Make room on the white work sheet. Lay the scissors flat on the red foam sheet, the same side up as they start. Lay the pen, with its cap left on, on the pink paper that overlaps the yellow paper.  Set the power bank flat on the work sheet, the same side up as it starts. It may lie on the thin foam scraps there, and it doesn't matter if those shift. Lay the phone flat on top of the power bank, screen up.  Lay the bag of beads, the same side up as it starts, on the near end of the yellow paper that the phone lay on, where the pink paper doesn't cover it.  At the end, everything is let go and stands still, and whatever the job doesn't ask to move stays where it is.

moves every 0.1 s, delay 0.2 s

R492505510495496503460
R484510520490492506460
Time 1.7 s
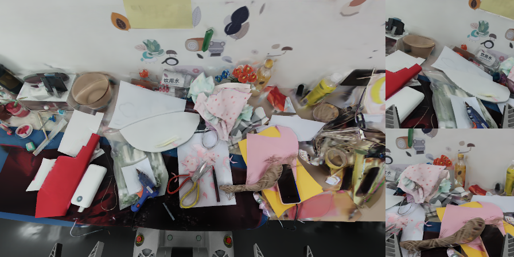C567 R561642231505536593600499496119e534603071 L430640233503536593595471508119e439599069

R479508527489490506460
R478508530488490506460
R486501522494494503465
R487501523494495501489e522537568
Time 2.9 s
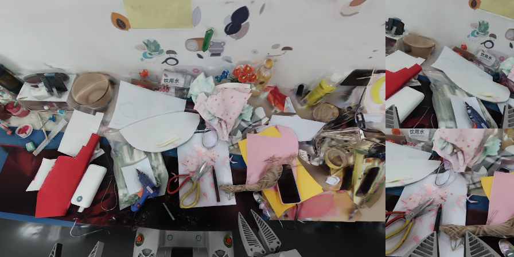C567 R541656251477565572597515518030e572635128 L430640233503536593595471508119e439599069

R500516532488500493500e567458563
R507513533491502492500e563442559
R498512533492502493500
R505502534496503493500
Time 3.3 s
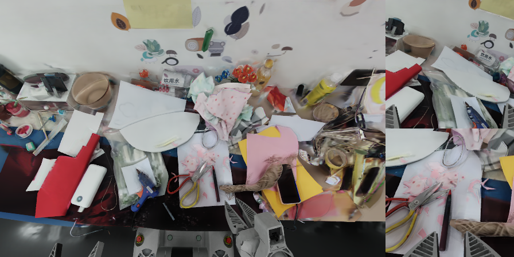C567 R532667258477580556597515519030e593624151 L430640233503536593595471508119e439599069

R502497539497504493500e517445561
R496501536495504494500e507443565
R497497540496505494500e499443565
R501490537499505495500e497456549
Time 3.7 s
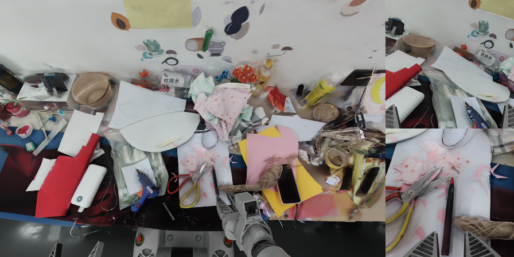C567 R529676263484588545598509517030e603606171 L430640233503536593595471508119e439599069

R499488536500505495500e492461543
R494486534501504497500
R492491525500502498500
R493498515499502498500
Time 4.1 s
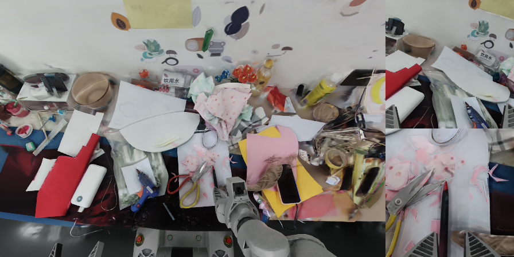C567 R529677272492591541599503511030e602593187 L430640233503536593595471508119e439599069

R494500510499502498500e491485518
R495497510
R495496510500501499500
R496502505498501499500
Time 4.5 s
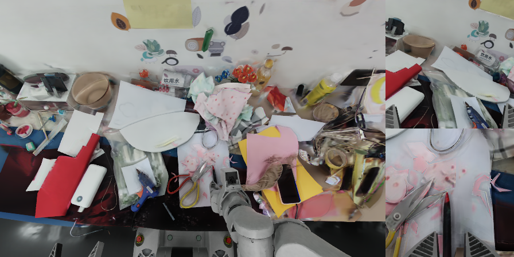C567 R527678275496592539600501509030e598588194 L430640233503536593595471508119e439599069

R496501506
R497503505498501499500e493484512
R498503501e495480512
R497490511
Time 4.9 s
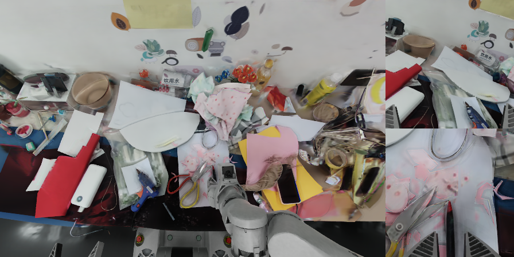C567 R526682275498594535600500508030e595586198 L430640233503536593595471508119e439599069

R498494506
hold
hold
hold
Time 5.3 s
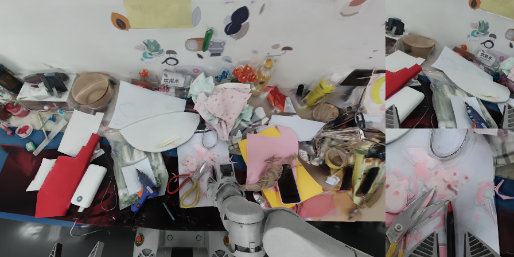C567 R526679278498593537600499507030e594582200 L430640233503536593595471508119e439599069

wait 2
R500502500
R500505500500499500500
R500506500
R501505499e500487504
R501506498500498499500e500484505
R498496508
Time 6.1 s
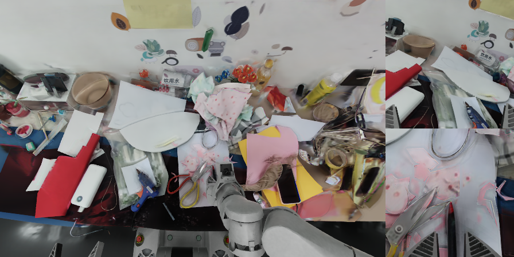C567 R526683276498594535600499508030e594581200 L430640233503536593595471508119e439599069

R498501504
R500503501
R500503500e499490503
R501504500e499487504
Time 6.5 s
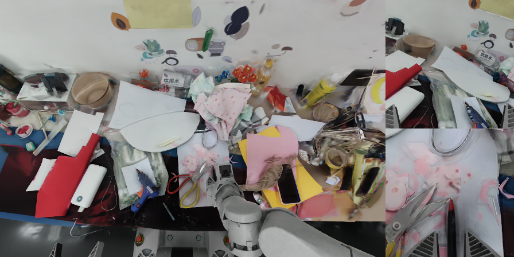C567 R525682278497593537600499509030e594578202 L430640233503536593595471508119e439599069

R498497506
R499500503
R500503500
R500503500e499491503
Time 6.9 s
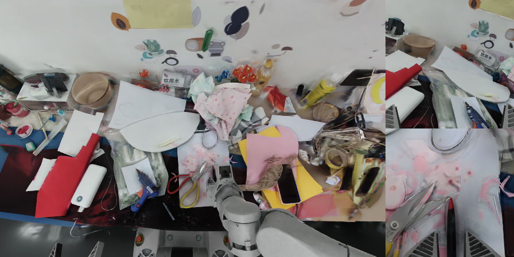C567 R526684278497593536600499509030e594575203 L430640233503536593595471508119e439599069

R500504500e498489504
R500500500
hold
R501503498
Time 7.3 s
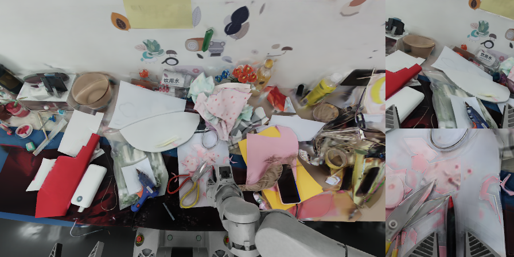C567 R525684278497593537600500509030e593574203 L430640233503536593595471508119e439599069

hold
hold
hold
R501501499500500500469
R500500500500500500469
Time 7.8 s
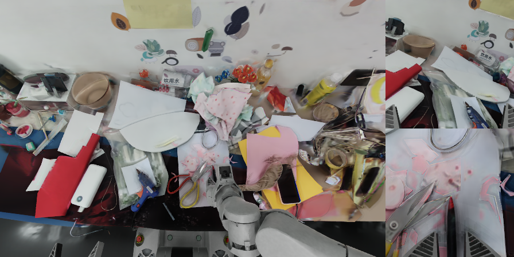C567 R526684278497593537600499509030e594575203 L430640233503536593595471508119e439599069

R500500500500500500490
R500500500500500500491
R500500500500500500491
R500500500500500500491
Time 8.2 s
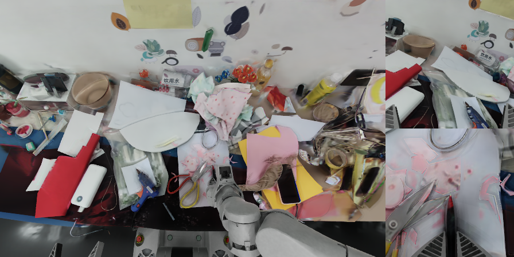C567 R526685278497593537600499509009e594574203 L430640233503536593595471508119e439599069

R499488500
R498475499
R497467501
R497467502
R498480502e500481502
R500492501e500486502
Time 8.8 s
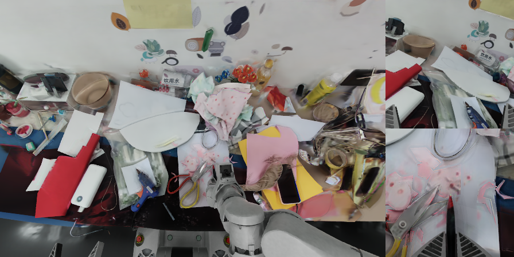C567 R525674277498593536600499509009e594570203 L430640233503536593595471508119e439599069

R498495502
R498498501
hold
hold
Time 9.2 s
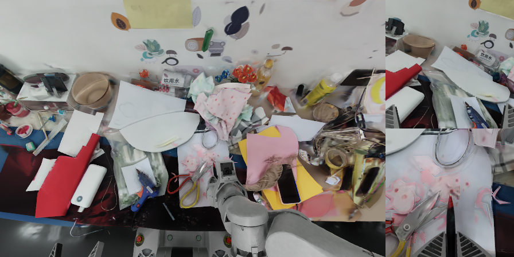C567 R525672278498593537600499509009e595567203 L430640233503536593595471508119e439599069

hold
hold
R511499505500506500491 L513502508497507501460
R523497511499512500491 L526504517493513501460
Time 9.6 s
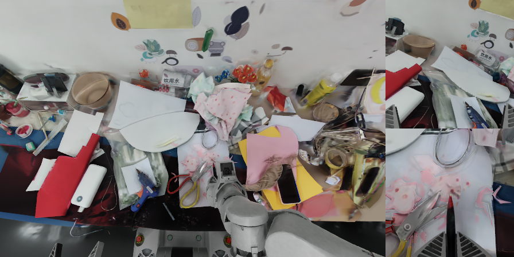C567 R525672278497593537600499509009e595567203 L430640233503536593595471508119e437602071

R518498510500509500491 L521497515496510500460e468536523
R517497511501508500491e500487501 L521495517497510501468e465537531
R522496512500512500491e500483501 L526503518494513504478
R515490515501509500491 L521498517497510503500
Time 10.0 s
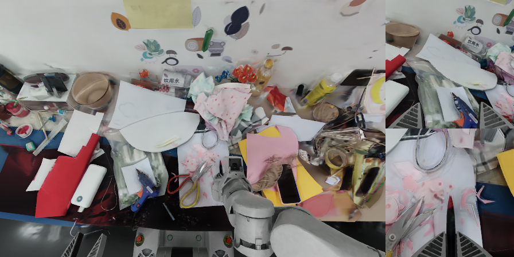C567 R531673279501594535600499497009e595566203 L437642237515543589596471498056e430613079

R516493513501508500491 L520497518498509503500
R523497511500511500491 L526503519495512504500e458530563
R519498509500509500491e498486502 L519501517496509504500e446514552
R518498509500509500491e496484503 L517505519495510507500e433503560
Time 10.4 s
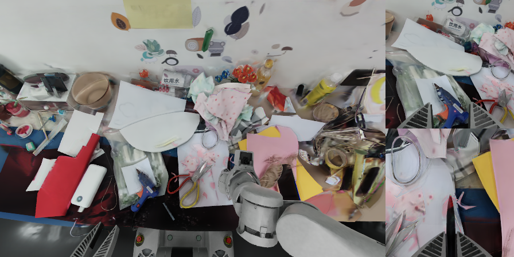C567 R538671284506594535599500483009e595562203 L447644243526550583595474485042e419627098

R518490517502510500491 L523509522494512508500e425493574
R517494513501509500491 L518508520494511508500e437489568
R519498509500509499491 L517509522494511509500e449486575
R521498511500511500491e496496503 L518510526495510510500
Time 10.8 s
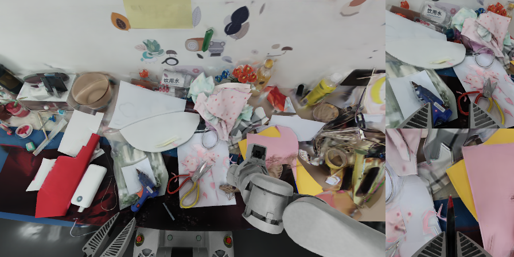C567 R547670288511594533595500469009e594559204 L459647248536558573593477472042e399629123

R517499509500509500491e496495503 L514505523497507508500
R518496512500509500491 L514504522497507507500e469468559
R521498512500510500491 L521508522495509507500e470459566
R520499511500509500491 L511506523496506508500
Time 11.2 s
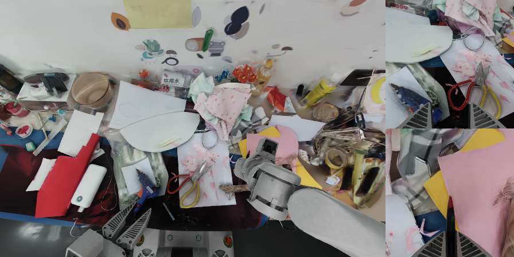C567 R554669291515594531590500455009e593558204 L469652254539568562590484460042e386622150

R519501509499509500491 L512504526497505508500
R522501511499510500491 L520507525496507508500e495456565
R519502509500509500491 L513502526497506507500e498458556
R519504509500509500491 L512499530498505507500
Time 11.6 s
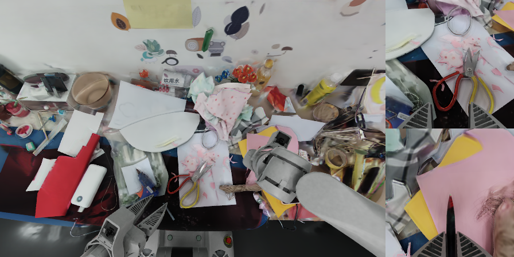C567 R564669296520594528582500443009e592559205 L479660259538578550586490451042e382609174

R523505511499510500491 L521505526496506508500
R521504510499509500491 L520502524497506507500e520469549
R520506509499508500491 L518498529498505506500
R522508510499508500491e494520503 L524507524495506507500
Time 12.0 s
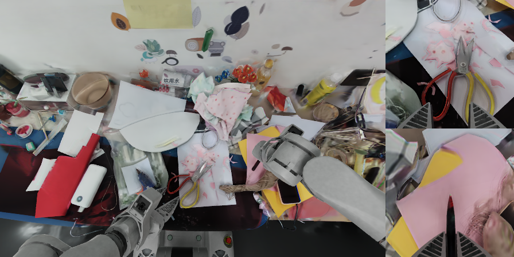C567 R573670300523594525574500433009e590563207 L486664267533585542583496444042e388596195

R519508508499507500491e495521502 L524508518495506506500e535474539
R521517503498507500491 L525507518495506506500e537469537
R520518505499507500491 L522506524496505507500
R514516505499506500491 L522505520496505506500
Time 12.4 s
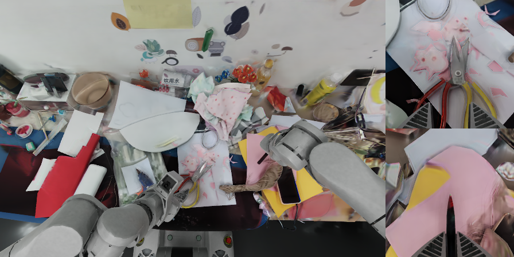C567 R580671304525594523567500426009e588568208 L494670272528590532578498438042e400589208

R506510503 L515502510498504503500
R501511501e496516499 L512503507498503503500e521475513
R500513500e497518498 L511508507497503504500e525471514
R505518494499501500491 L510498517499501502500
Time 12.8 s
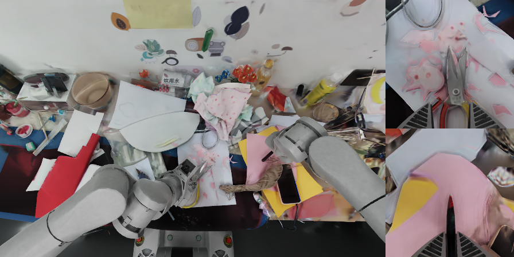C567 R584675307526594521562501421009e584573209 L501676276522595524574500432042e416580218

R504514496 L510499511499501502500
R503509500 L507503505499502502500
R502507500 L506503503499502502500e516478505
R500506500 L504503503e516475505
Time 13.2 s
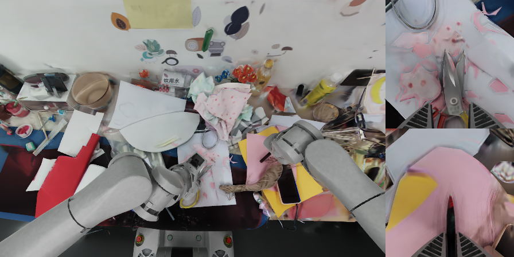C567 R586681306527594520561500421009e584577209 L504676280520596522573501432042e424573221

R500505500499500500491e495510500 L506494511501500500500
R501505500e495511500 L506496507500501500500
R502510496 L505501504499501502500
R501507497 L503501503e516484502
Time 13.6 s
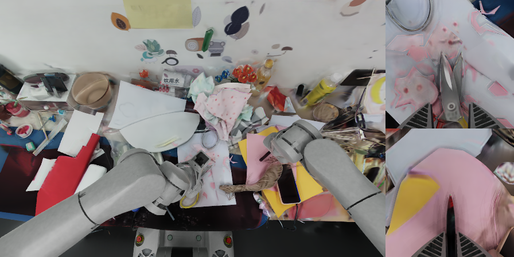C567 R586682307526594520561500420009e582580209 L506678282518596520572501430042e430566223

R500503499 L502500502e508487501
L503493506
L502497501
L502498500
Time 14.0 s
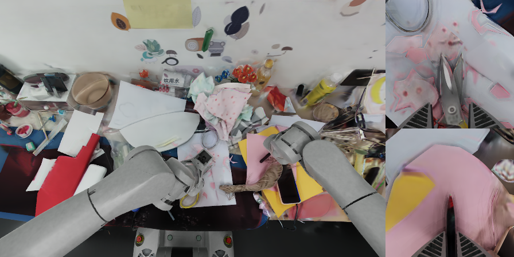C567 R587684306527594520560499420009e582581209 L506679282516597519571502430042e434564223

L501498501
hold
hold
hold
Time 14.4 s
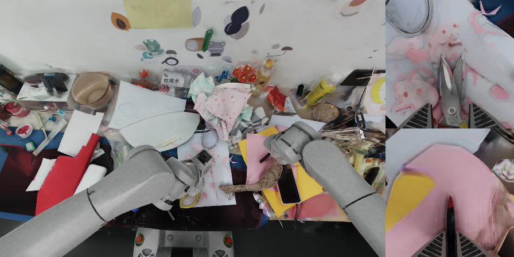C567 R586684306527594520561499421009e582581209 L507678282516597519571502430042e434563223

hold
L501503500
L501505500
L500507499
L498507499e503494500
L498507499e504492500
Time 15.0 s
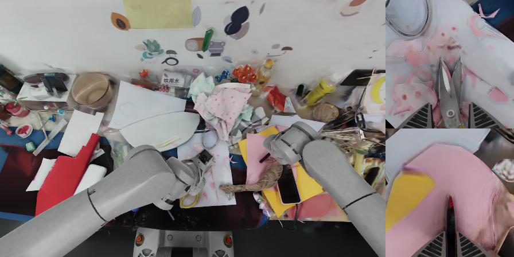C567 R586684306527594520561499421009e582581209 L508679282517597520571502430042e435563223

L502501502
L502504500
L501505498
L499507499
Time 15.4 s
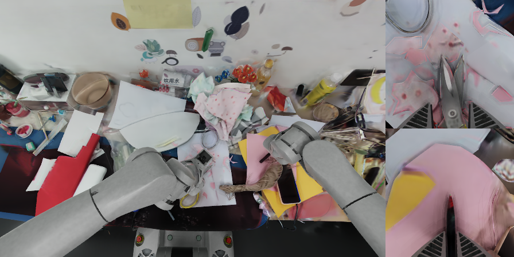C567 R586684306527594520561499421009e582581209 L507680282517597520571502430042e436562223

L498509499e504497500
L498507499e504495500
L501500502
L501502500
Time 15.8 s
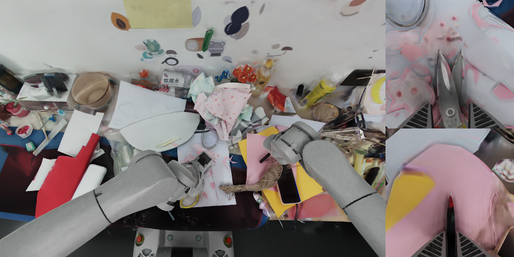C567 R586684306527594520561499421009e582581209 L507683282516597519571502430042e437562223

L500504499
L499505499
L498506499
L498506499
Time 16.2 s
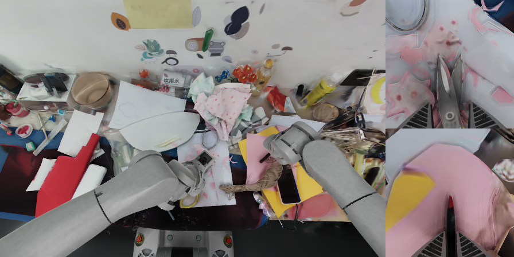C567 R586684306527594520561499421009e582581209 L508683282517597520571501430042e437561223

L498506500e504497500
L498506500e504497500
L500500500
L500500500
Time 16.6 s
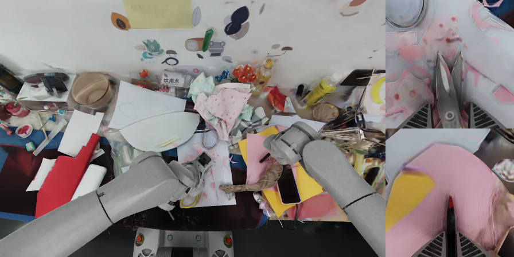C567 R586684306527594520561499421009e582581209 L508685282517597519571502430042e438561223

hold
hold
L499501499
L498501499
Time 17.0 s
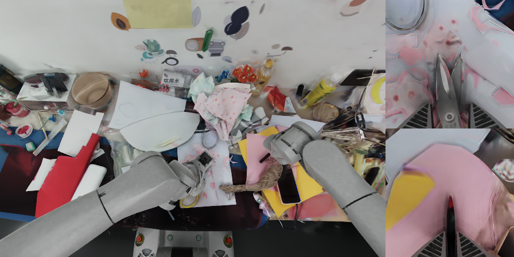C567 R586684306527594520561499421009e582581209 L508684282517597520571502430042e438561223

R500500500500501500522 L498501499500500500460
R500500500500501500522 L499501499500500500460
R500500500500501500517 L500501500500500500474
L500501500500500500474
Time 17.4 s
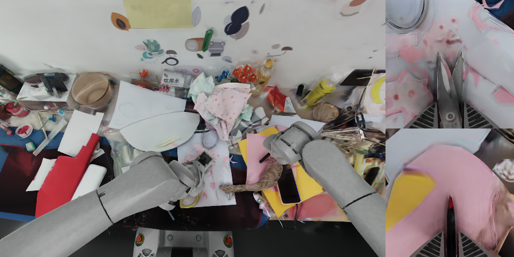C567 R586684306527594520561499421020e581581209 L508684282517597520571502430026e438561223

L500501500500500500474
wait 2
R499480497500492500500 L498487500
R498460495500484500500 L497474500
R500453493501481500500 L493465502
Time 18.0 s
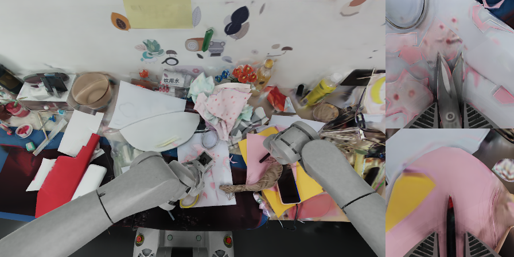C567 R585682305526595520564499423029e584579208 L507684282517597519571501430026e437559223

R499457489501481500500 L490465502
R500475493500488500500 L492479502
R502490498500496500500 L497491503
R502499499 L500497501
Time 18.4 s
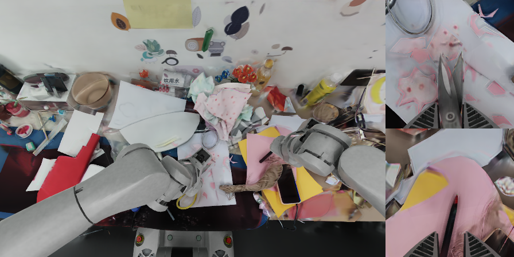C567 R584668302520594526579500438029e594571203 L505673282517597519571501430026e434555223

R502500500 L500498501
R502500500 L501498500
R502500500 L501498500
L500498501
hold
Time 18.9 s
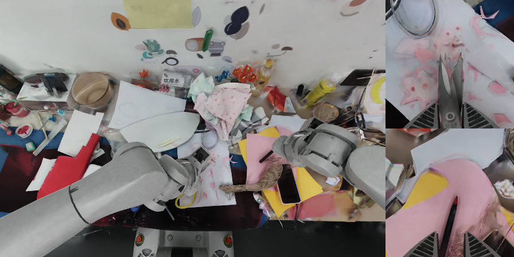C567 R584667302520595526580500440029e595569202 L505672282517597519571502430026e432554223

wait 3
L487493501500499500490
L473487502501497499490
L470486503501496499490
L468488504501496499490
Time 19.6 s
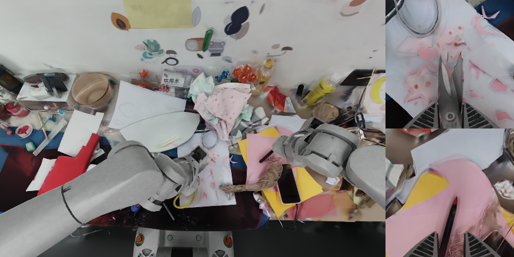C567 R584666302520594526580500440029e595569202 L502670282517597520572502430026e429553223

L467488504501496499490
L469490504501496499490e475489492
L468492504501496499490e476490491
L466491504501496499490
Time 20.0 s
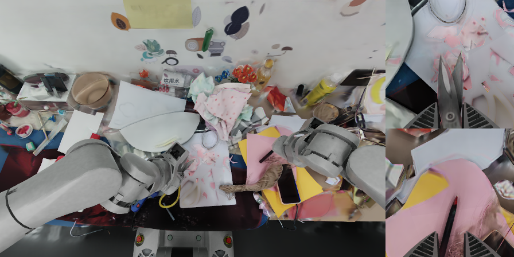C567 R584666302520594526580500440029e595569202 L487665283517596522576502435026e415550220

L468494503501496499490
L467498503501496499490
L464500503501495499490
L467500504501496500490
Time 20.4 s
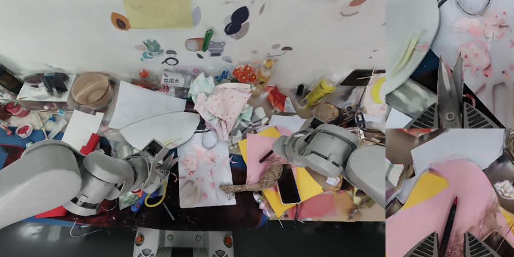C567 R584666302520594526580500440029e595569202 L474662284517596524579501439026e405547216

L467500504501496500490
L464501502501496499490
L466501502501496499490
L466501502500495499490
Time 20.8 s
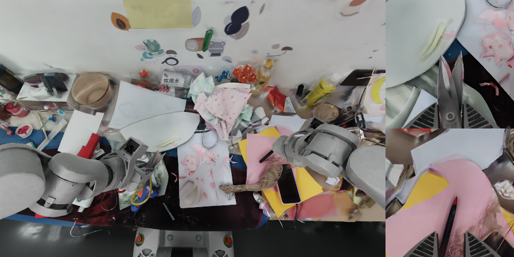C567 R584666302520594526580500440029e595569202 L461662286517595526582501443026e397548211

L464501502500495499490
L467501502501496500490
L467501502501496500490
L465501502501496499490
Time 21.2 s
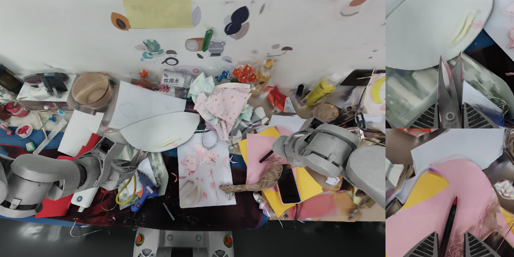C567 R584666302520594526580500440029e595569202 L449662287516595527585500448026e390548207

L467501502501496499490
L467501501501496499490
L465501502501496499490
L467501502500496499490
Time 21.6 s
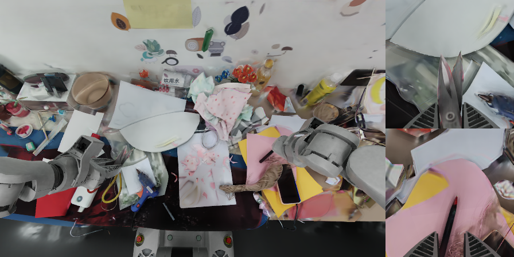C567 R584666302520594526580500440029e595569202 L436662288516594530588500453026e384548201

L467500502500496499490
L464500502501496500490
L466501502501496500490
L466503502501496499490
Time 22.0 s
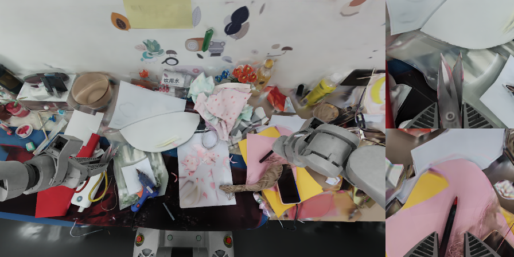C567 R584666302520594526580500440029e595569202 L421662290516594532591499458026e379548196

L464503503501495499490
L466503502501495499490
L467505502501497500490
L466506502500497500490
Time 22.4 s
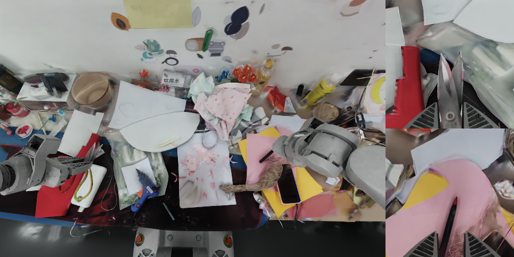C567 R584666302520594526580500440029e595569202 L407663291515593534593498463026e376549192

L470507502500497499490
L482505501
L485506500
L484507500500499500490
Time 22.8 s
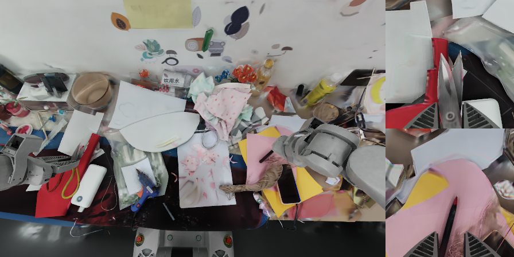C567 R584666302520594526580500440029e595569202 L396664292515593535594498466026e374549190

L484508500
L487507500
L490506500
L492505500
